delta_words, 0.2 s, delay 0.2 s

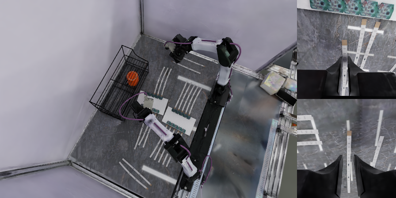R 227 1094 670, -30 94 15, 45 0 89, 22. L -20 1096 209, 7 96 28, 97 0 -25, 8. Camera 1142, 1 95 31, 100 -1 0

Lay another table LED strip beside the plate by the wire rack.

R right 1 down 6 near 1 tipnear 1 tipright 1 open 1 L right 11 up 4 away 25 tipaway 2 cw 5 tipright 2 close 8
